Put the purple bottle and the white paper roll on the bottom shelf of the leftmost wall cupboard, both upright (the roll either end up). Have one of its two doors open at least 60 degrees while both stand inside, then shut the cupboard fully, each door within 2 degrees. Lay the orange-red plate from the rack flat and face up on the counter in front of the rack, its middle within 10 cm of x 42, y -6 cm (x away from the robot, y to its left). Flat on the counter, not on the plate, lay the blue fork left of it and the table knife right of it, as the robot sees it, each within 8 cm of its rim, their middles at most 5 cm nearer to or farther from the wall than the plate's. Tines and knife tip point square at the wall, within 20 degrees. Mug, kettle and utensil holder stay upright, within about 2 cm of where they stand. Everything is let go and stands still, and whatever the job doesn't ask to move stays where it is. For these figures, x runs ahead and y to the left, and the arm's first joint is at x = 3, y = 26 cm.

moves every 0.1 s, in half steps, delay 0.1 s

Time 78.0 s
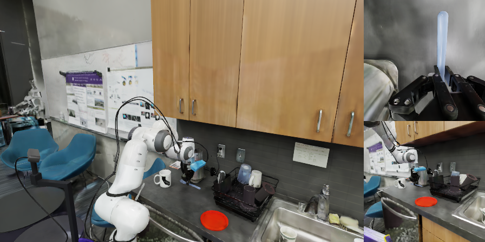C513 R508687564502600500434501425017e459570468

R460478416501590504490
R491478388503596504490
R511478366505600503490
R530478344505604503490
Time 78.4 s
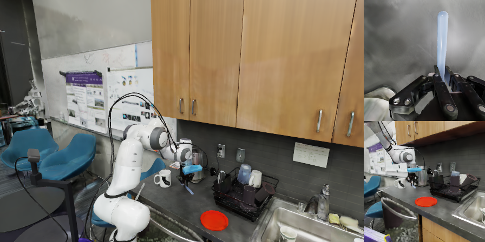C513 R505688554502600498407501463017e455565463

R538478332505604503490
R538478332505602503490
R535480339505598503490
R526482357507588503490
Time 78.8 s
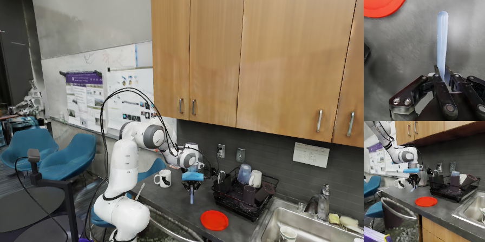C513 R516688529502600497402502521017e453560451

R519484374507578503490
R510494400505560503490
R503502420505548503490
R494520448504532501490
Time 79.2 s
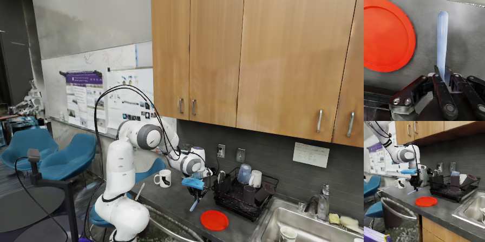C513 R522688514501600498414501550017e453557444

R490534467502520502490
R484540483502512502490
R486546490503506504490
R489540494503504504490
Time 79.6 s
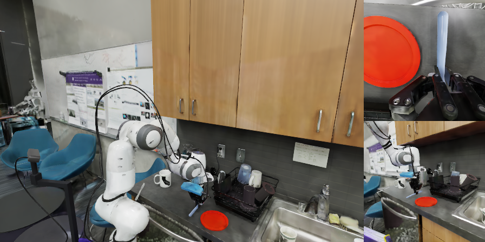C513 R522693509501600499419502559017e453558444

R489534496
R489522498
R489512498
R487504498
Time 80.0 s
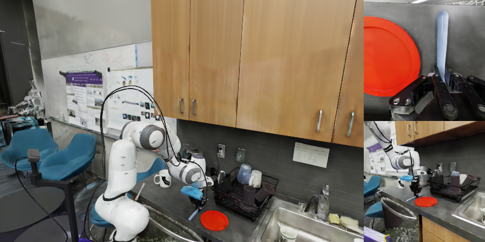C513 R522699509502600499420502560017e455559447

R487504498
R487504498
R487504498
R487504498
R487504496
R489504496
